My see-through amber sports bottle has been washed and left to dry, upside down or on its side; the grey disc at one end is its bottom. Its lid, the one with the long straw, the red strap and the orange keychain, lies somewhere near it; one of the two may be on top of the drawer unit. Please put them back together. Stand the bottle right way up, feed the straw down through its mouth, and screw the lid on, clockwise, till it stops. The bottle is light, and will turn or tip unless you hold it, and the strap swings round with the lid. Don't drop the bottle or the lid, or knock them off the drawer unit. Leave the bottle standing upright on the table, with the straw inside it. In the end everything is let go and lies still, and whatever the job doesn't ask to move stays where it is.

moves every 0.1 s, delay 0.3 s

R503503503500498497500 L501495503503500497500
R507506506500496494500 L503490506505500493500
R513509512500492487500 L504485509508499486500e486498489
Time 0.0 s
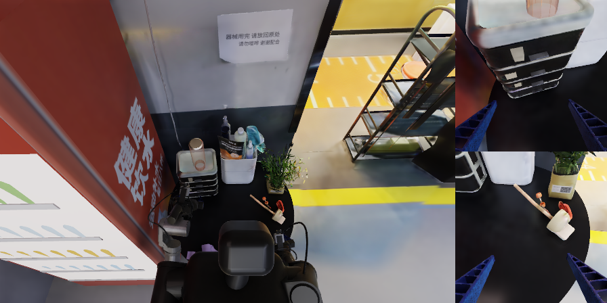C555 R557825341486556582598499518104e577766223 L450797388512557581599501484104e437793280

R516511516501489482500 L505481512511498481500e483497484
R517511522501487478500 L504481511511497476500
R518513524499485475500 L506479512511497470500
R517512528500483475500 L503482511508496467500e498499486
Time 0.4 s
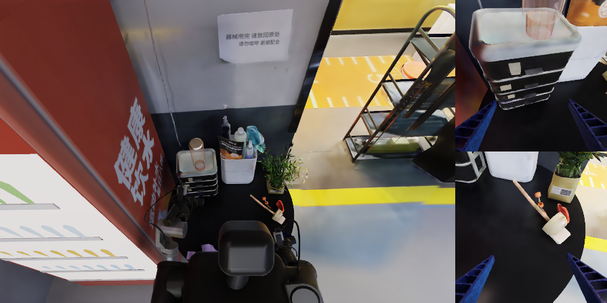C555 R562828347487557581593479530104e583769229 L453789392523540589597481484104e436793276

R517513528500482475500 L502485510505496466500e493498488
R516515524500484478500 L503487508503498467500
R514515522500486482500 L504487508502499467500
R511513516500490487500 L502487508499499466500e493499500
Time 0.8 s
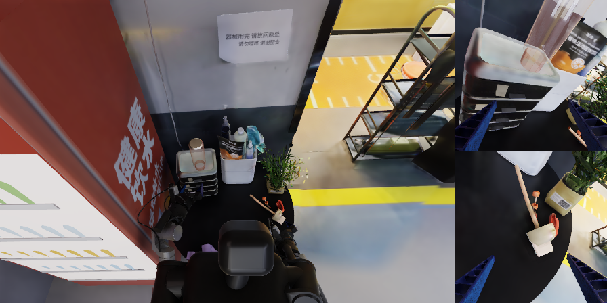C555 R568834358489561578569448550104e593774241 L456780397532514594578439482104e436793271

R508509511500493492500 L502487508498501465500e488498502
R503506505500496496500 L503488506496503467500
R501502502 L502488507495503467500
L501483507494503467500e495499508
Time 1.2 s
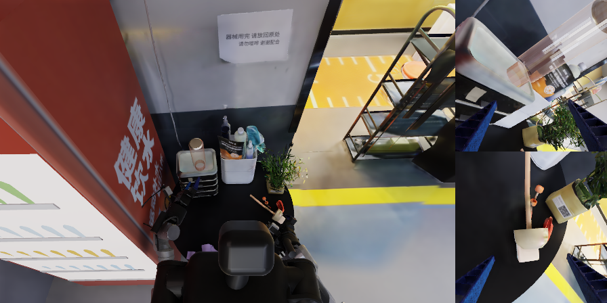C555 R572838364489562577553438558104e599775249 L457773399535497594543412481104e435793271

L500485508493504467500e490498508
L502484507492506468500
L502484507491506467500
L500481506491506468500
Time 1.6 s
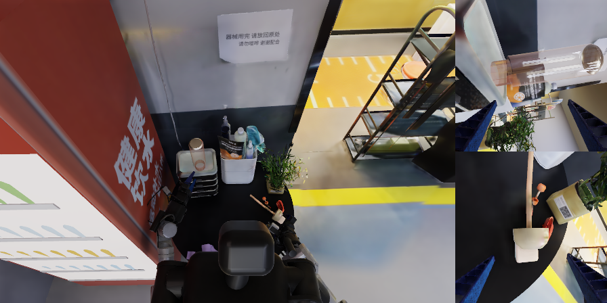C555 R572839364489563577552437558104e600774251 L457767402535486592494401487104e435793274

L500482506489506469500e486496508
L499481506489506469500e479494508
L501480505489507470500
L500479505489508470500
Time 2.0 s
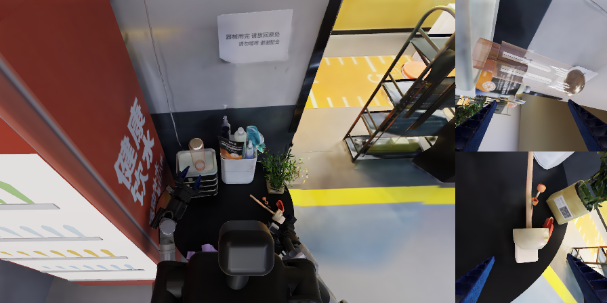C555 R572839364489563577552437558104e600775251 L457760405535481592445416503104e434793278

L498478505489507472500
L497478506488506472500e499498512
L497476505488506472500e501499513
L498478504489506477500
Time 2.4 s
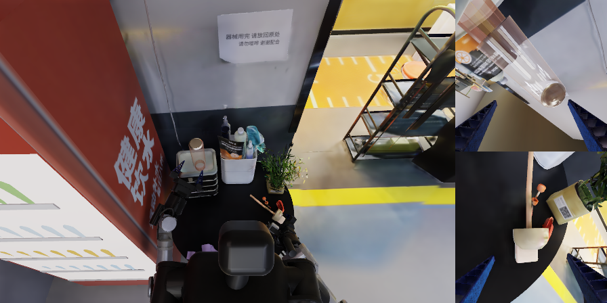C555 R572839364489562577552437558104e600775251 L456751408536480591413457524104e431792283

L497480504490505479500
L497485503494503485500
L498489502496501491500e491497505
L499495501498500496500e487497501
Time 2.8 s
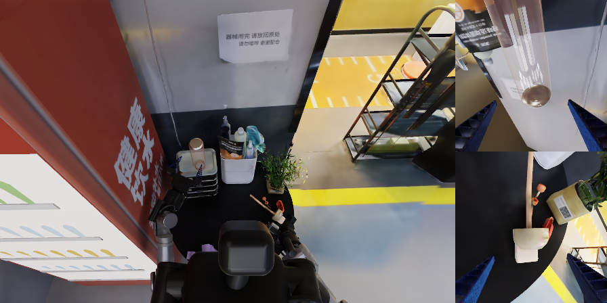C555 R572839364489562577552437558104e600775251 L455744409536482591407491535104e432791287

L502498499
L501501500
L500501500
hold
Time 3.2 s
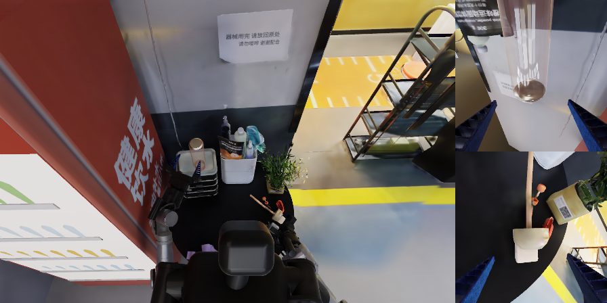C555 R572839364489562577552437558104e600775251 L455741410536481592407499536104e432791289

R499506507500500500486 L504506505
R499511513500500500486 L506512510
R498517521500500500492 L512507521499501499489e496495516
R497522527 L515500531499501499489e498492528
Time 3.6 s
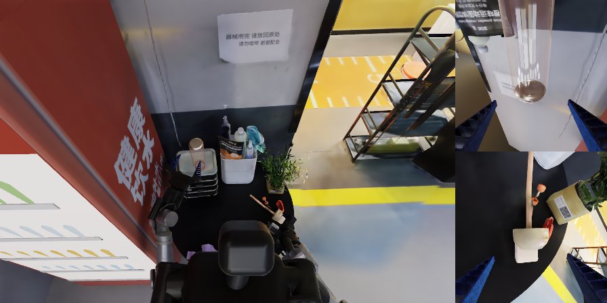C555 R572839365489562577552437558098e600776253 L455742411535482592407499536104e431790290

R497520525 L516496531501500500493
R498517520 L513499528
R499512513 L509499519
R499507507 L505498512e494494511
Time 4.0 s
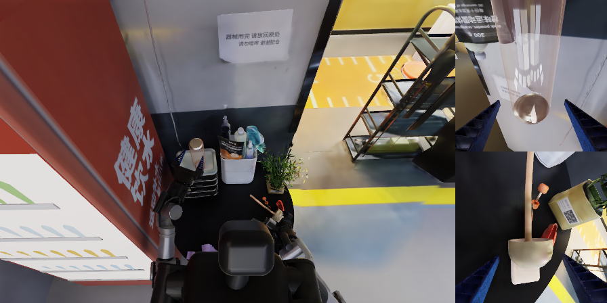C555 R571848376489562577552437558091e597781261 L460743423536481592407500536093e431788297

R500503503499500501460 L502499505500500500460e492496505
R500501501500500501460 L502500501500501501460
R501500500500500500460 L501500500500500501460
R501501498500501500460 L500500501500500500460
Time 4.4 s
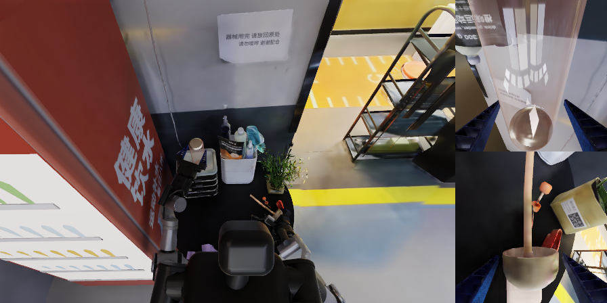C555 R570850379488563577552438558077e595783265 L462743427536481592407500536079e431786302

R501501499499501500460 L500500500500500500460
R501501499499500500460 L500500500500500500460
R501494499 L500492500
R500487499 L500485500
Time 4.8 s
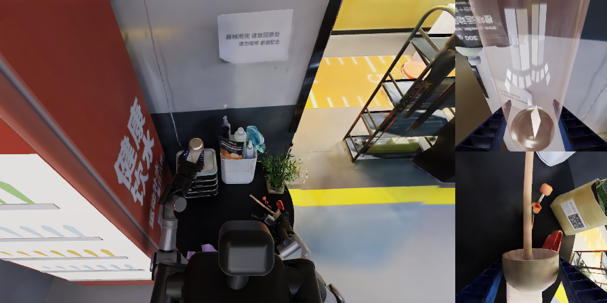C555 R570850379488562577552438558071e596782265 L462743427536482591407500537062e431786303

R500476500 L500478500
R501468501 L500477499
R500471502 L500485499
R499478501 L499493499e491497502
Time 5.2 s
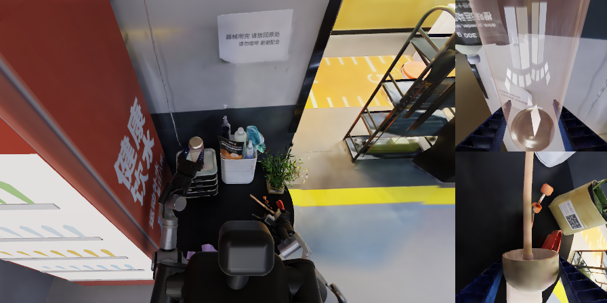C555 R570844378488563577552438559071e598781265 L462738427536483592407500537062e432786304

R500489500 L499497500e491497500
R501496500
hold
hold
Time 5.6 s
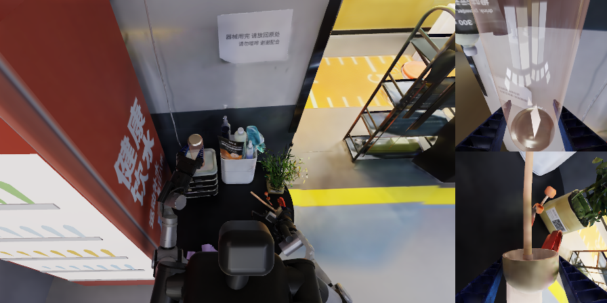C555 R570837379488563577552438559071e601779265 L462736427536482592407500537062e432785306

hold
hold
hold
hold
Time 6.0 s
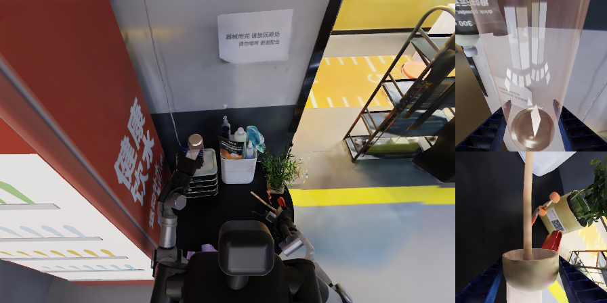C555 R570837378488563577552438559071e601779265 L462736427536482592407500537062e431785306

hold
hold
hold
hold
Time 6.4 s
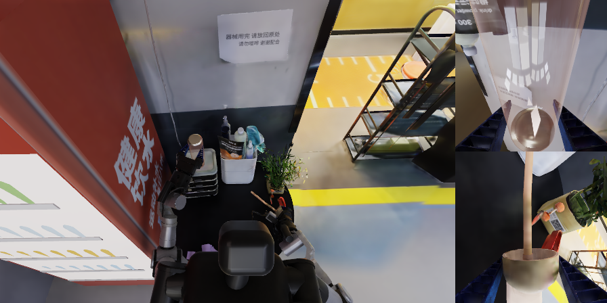C555 R570837378488563577552438559071e601779265 L462735427536482592407500537062e431785306

hold
hold
hold
hold
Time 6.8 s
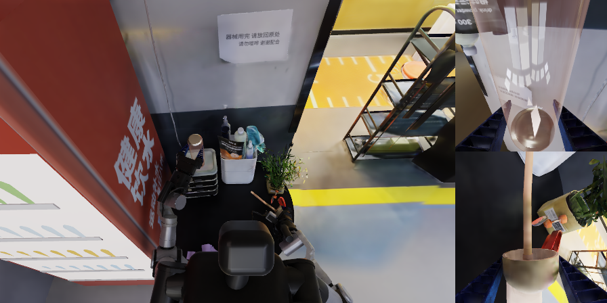C555 R570837378488563577552438559071e601779265 L462735427536482592407500537062e431785306

hold
hold
hold
hold
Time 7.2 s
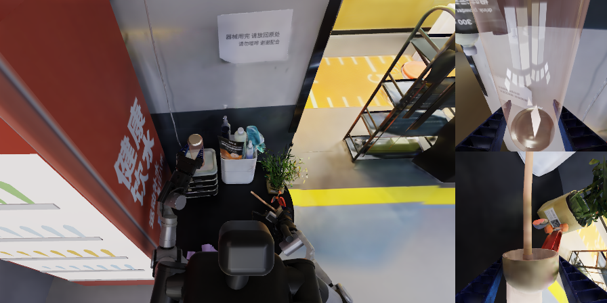C555 R570837378488563577552438559071e601779265 L462735427536482591407500537062e431785306

hold
hold
hold
R496494499499501504490 L503497495499502496490
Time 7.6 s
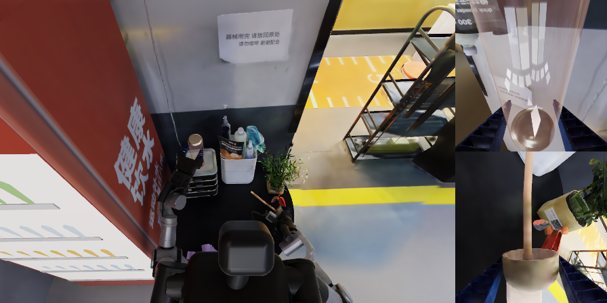C555 R570837378488563577552438559071e602778265 L462735427536482591407500537062e431785306

R493487497498502508490 L506493491498505492490
R487473496497504514490 L511493484495509484490
R482464495495505520490 L514495478493512478490
R477452497493505525490 L519503473490515474490e501508482
R476445499491506528490 L520510472487516472490e498508478
R475440505491506527490 L523522473485516473490
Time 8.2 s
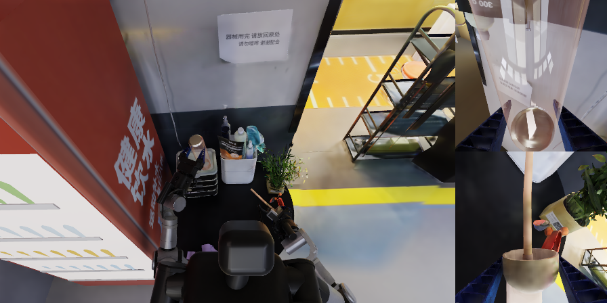C555 R565828376479565573567455559071e605775267 L468732421543477587415523548062e433786303

R476441507490506527490 L523530474483517473490
R477442510488507527490 L523541475480516474490
R479443512486508526490 L523547476479515475490e497506469
R480446514485509526490 L524552475477515476490e493504470
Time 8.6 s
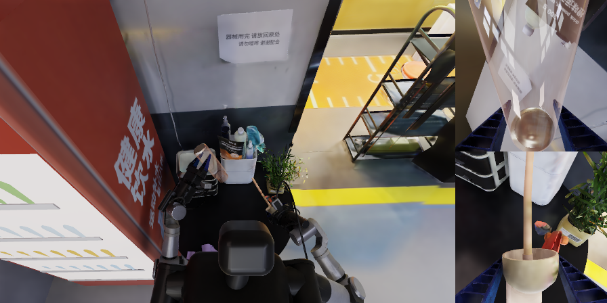C555 R554806374458564564583499556071e611770275 L477739409554473580448564556062e434790293

R481450514484510526490 L523559477474514478490
R482455513481511525490 L524560478473513478490
R482459512480511525490 L524562478472513478490
R483464510479512524490 L524563480471511479490e493499484
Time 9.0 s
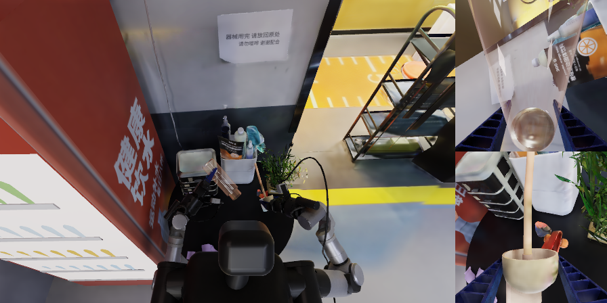C555 R544784378441560555581544539071e612767290 L487759400562477575489592538062e435793282

R484468507478512523490 L523563481470510480490e488498490
R485472505477512522490 L525564481469510482490
R486475504476513521490 L525563483468509482490
R487479502476514519490 L525561484468507483490
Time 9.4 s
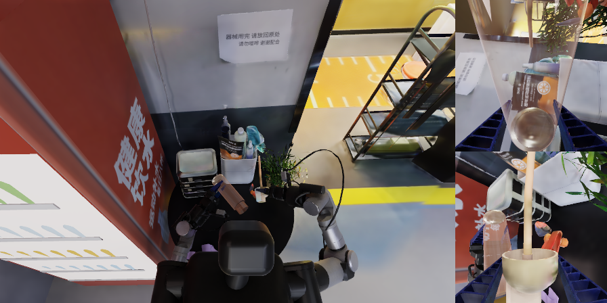C555 R536768381429554546560580498071e609764303 L499786391568486572529595491062e436793275

R487481500476513519490 L525560484468506484490
R487483498475513519490 L526557483468505484490e495499511
R488485497474514518490 L526557482467505485490e495499515
R489486496474514517490 L527556478466505486490
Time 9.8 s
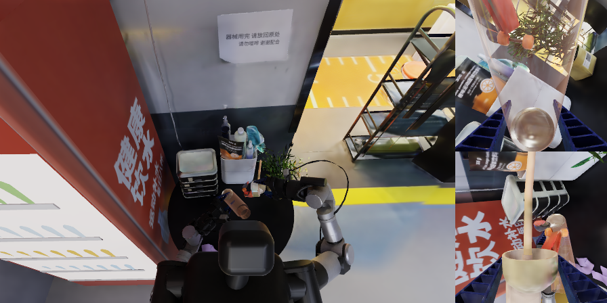C555 R531760380424550541535585461071e607763307 L508808385573497568548573452062e435793275

R488487495474513517490 L526552477466503486490
R489489494475513517490 L523546479471502489490
R489491493474514516490 L520542482475502491490
R490493491473514515490 L514532488484501494490
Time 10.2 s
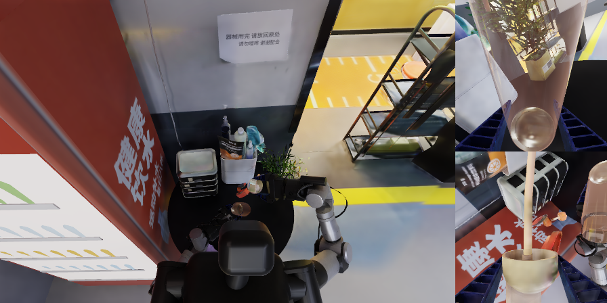C555 R526754378420547537499561421071e606764308 L520832377578513562558522422062e436793280

R490494491474514515490 L508525492490501497490e505499512
R491495492477512513490 L503516496495500498490e501499511
R492496493480510511490 L501512498
R495497495486507508490 L502507498
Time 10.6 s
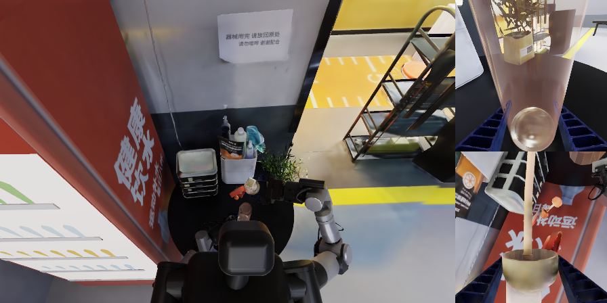C555 R522752374418545536471522407071e607765306 L525844373580518558559500419062e438793284

R497499496491505505490 L501503500
R498499499496503503490 L499503499
L499503499
L499503499
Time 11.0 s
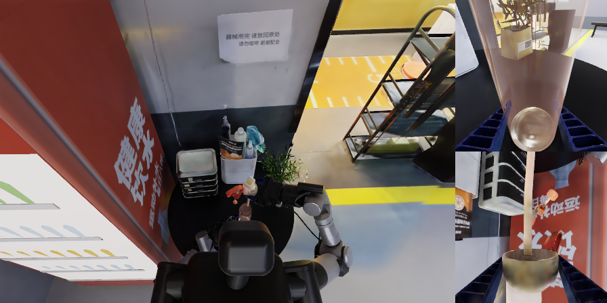C555 R521751372417544535461500408071e607766305 L526846372580518557558500419062e439793286

L499503499
L499503499
L499502499
L499502499
L499502499
L499502499
L499502499
L499502499
L499502499
L499502499
R500506500 L499502499
R501511501 L499502499
R501522500 L499502499
R502530501 L499502499
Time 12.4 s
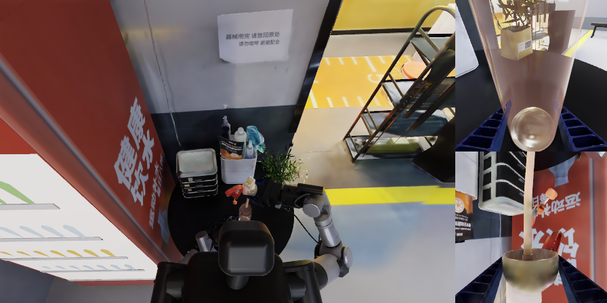C555 R521751372417543536461500408071e606767303 L526846372580518557558500419062e439793286

R501538500 L499502499
R500542499499502500490
R499546497499504500490 L499502499
R498547495499504500490 L499502499
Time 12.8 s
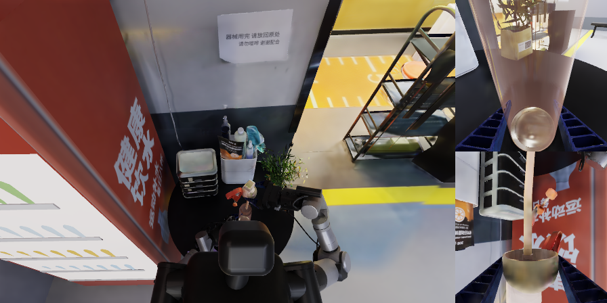C555 R521765373417543536460501408071e604773296 L526846372580518557558500419062e439793286

R498548495499504500490 L499502499
R498548496499504500490 L499502499
R499543496 L499502499
R499538496499502500490 L499502499
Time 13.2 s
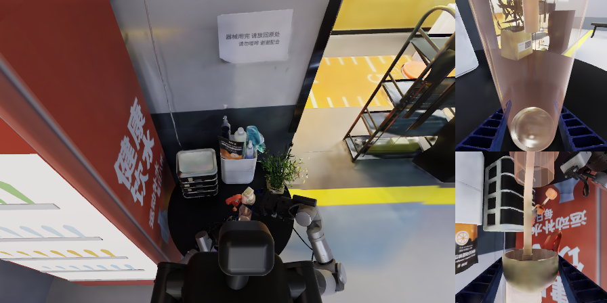C555 R521781372420543541455502411071e600779286 L526846372580518557558500419062e439793286

R500526498 L499502499
R499516498
R500506500 L499502499
R499502500 L499502499
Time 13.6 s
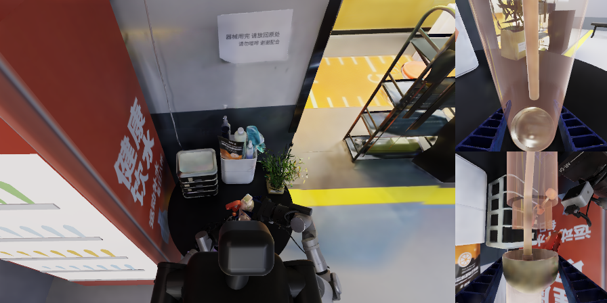C555 R520797371421544543452502412071e595783278 L526846372580518557558500419062e439793286

hold
hold
hold
hold
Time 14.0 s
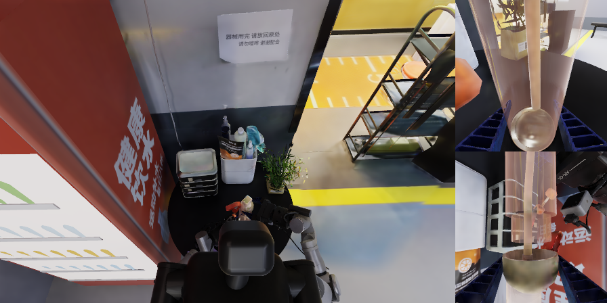C555 R520798371421544543452501412071e594784277 L526846372580518557558500419062e439793286

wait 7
R500503499
R499505499
R499508500500501500490
R500511500500502500490
R501514499
R501514499
R501514500 L499502499
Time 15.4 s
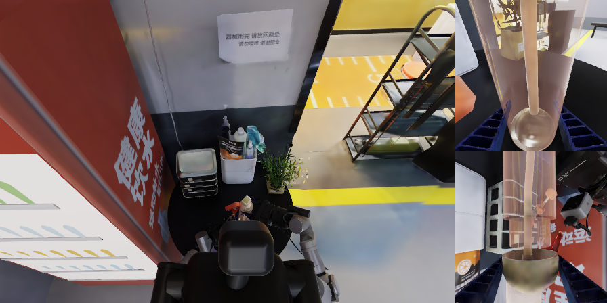C555 R520800371421543544451501413071e593785277 L526846372580518557558500419062e439793286

R500513500
R500511500 L499502499
R500508500 L499502499
R500505500 L499502499
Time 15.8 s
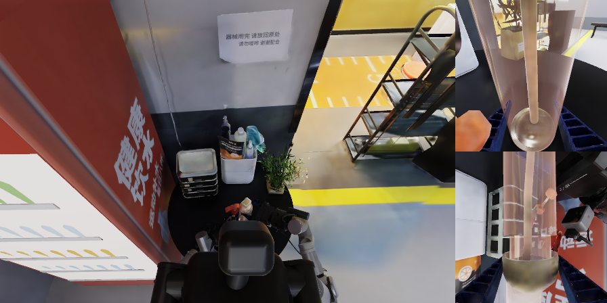C555 R520806371422544544451501413071e592785275 L526846372580518557558500419062e439793286

R500504499
R500502499500500500530 L499502499
R500501500499500500530 L499502499
R501501500500500500525 L499502499
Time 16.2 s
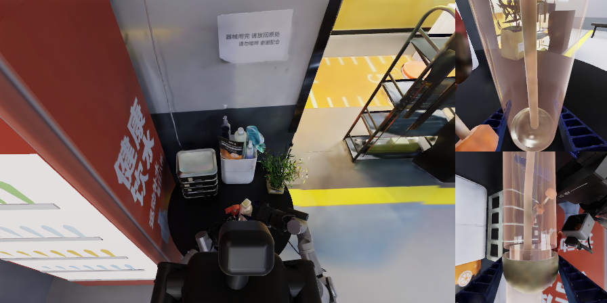C555 R520808371422544545451501413073e591786275 L526846372580518557558499419062e439793286

R501501499500500500507 L499502499
L499502499
L499502499
hold
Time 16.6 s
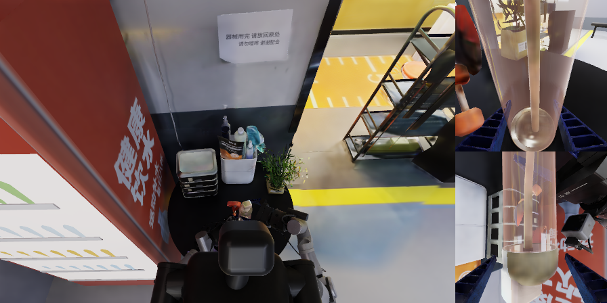C555 R520808371422543544451501413100e591786275 L526846372580518557558499419062e439793286

R505496497 L499502499
R509492494 L499502499
R518484490501499499500 L499502499
R523478486502498498500
R520480490506492493500 L499502499
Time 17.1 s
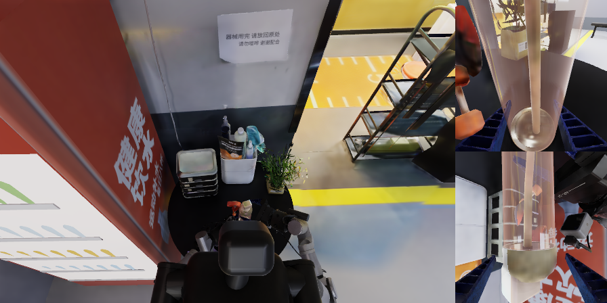C555 R522806369421543544451500413100e594784274 L526846372580518557558499419062e439793286

R513484493510487489500 L499502499
R506488499515481486500 L499502499
R501493501518477483500 L499502499
R499495504518476482500
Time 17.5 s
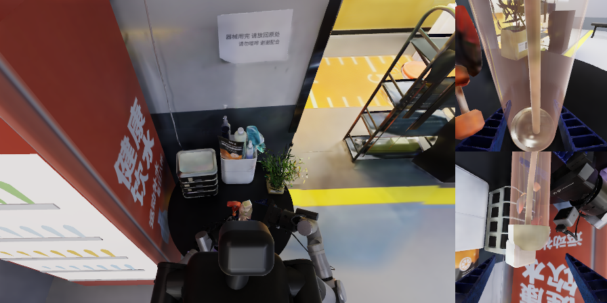C555 R529799365421548538466516407100e600780277 L526846372580518557558499419062e439793286

R498494503518474483500
R498494503518474484500 L499502499
R499495503518474484500
R498496502518473484500 L499502499
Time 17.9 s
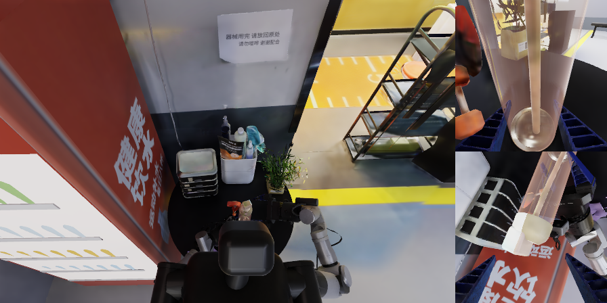C555 R529797366422557525502543410100e605774289 L526846372580518557558499419062e439793286

R498495503518473485500
R499496503518473486500 L499502499
R499496504517473486500
R499497503516472486500 L499502499
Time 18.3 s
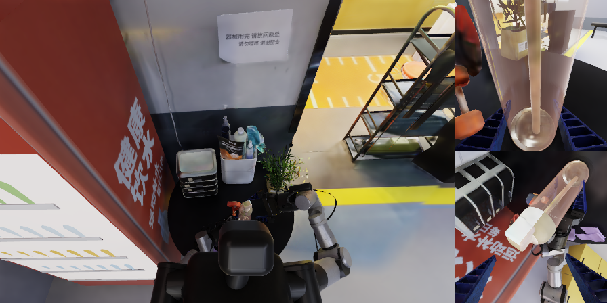C555 R528795366429570511551561439100e605766306 L526846372580518557558499419062e439793286

R499496503516471486500
R499497503515470486500
R498496503515470487500e493471528
R497497503514470487500e493469526
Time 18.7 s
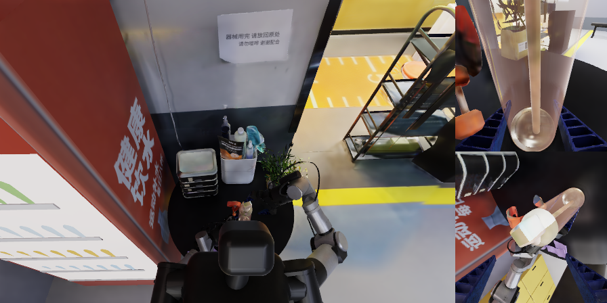C555 R528793367441581502580558483100e601758319 L526846372580518557558499419062e439793286

R499497503514470487500
R498497503512469487500
R497497503511468488500
R496497503511468488500e486471519 L499502499
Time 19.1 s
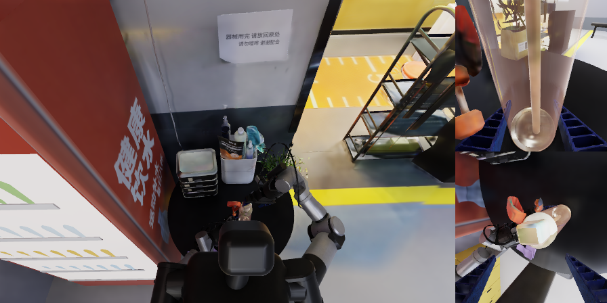C555 R527792368457590497585541533100e596748329 L526846372580518557558499419062e439793286

R497498502510468488500e487469517 L499502499
R498498503509468488500 L499502499
R497497502508468489500
R495497502507467489500 L499502499
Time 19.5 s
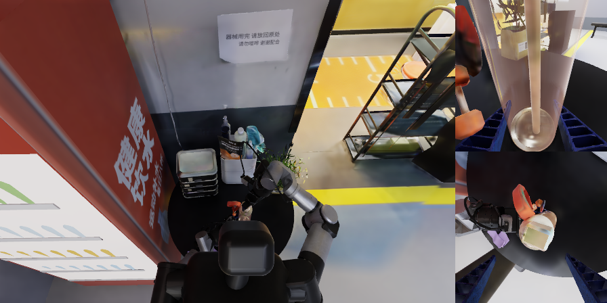C555 R526791369472596496567522571100e589740336 L526846372580518557558499419062e439793286

R495497503506466489500e481475511
R495497503505468490500e483473509 L499502499
R496497504505470491500
R495498502503478494500
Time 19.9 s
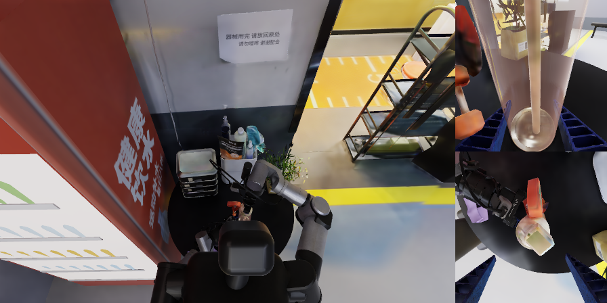C555 R524790369489599496525506597100e581733341 L526846372580518557558499419062e439793286

R497499501502486496500
R500499501501493498500e498486501 L499502499
Re500487500
R502499502
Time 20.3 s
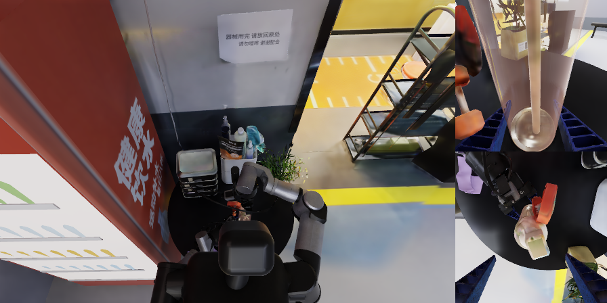C555 R522790370499600500492500600100e576727343 L526846372580518557558499419062e439793286

hold
hold
hold
hold
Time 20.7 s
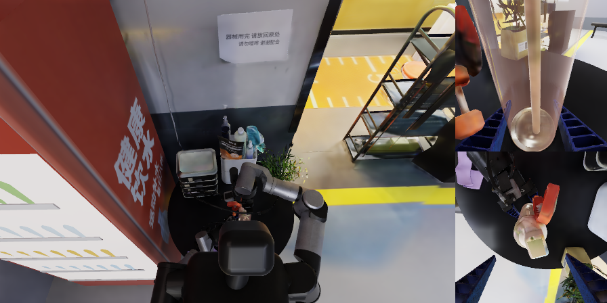C555 R522790370500600500490500600100e576725343 L526846372580518557558499419062e439793286

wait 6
R500508500
R500516500
R501527499
R500529498e500502500
R500525497e500498500
R502518500500500499494
R501516500500500499494
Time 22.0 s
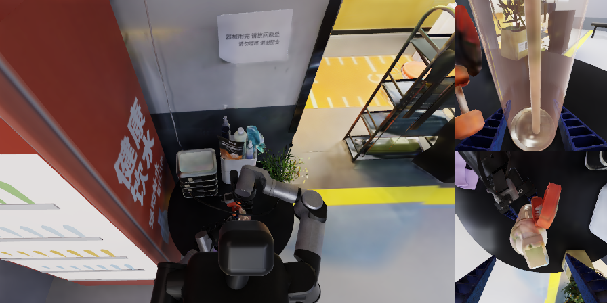C555 R522800370499600500490500599100e577727343 L526846372580518557558499419062e439793286

R500515499500500499490
R500513499500500500493
R500508500
R500507500
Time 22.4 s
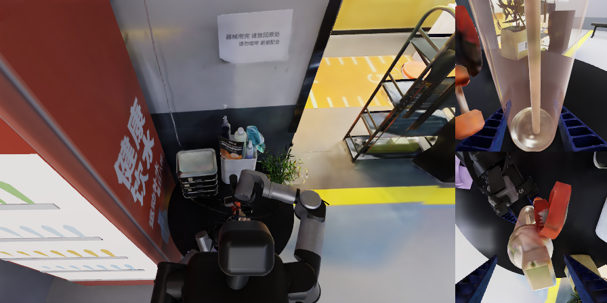C555 R522805370500600500490500599092e577728343 L526846372580518557558499419062e439793286

R500507500
R500508499e498498501
R500506500e498497501
R501502501500501499494
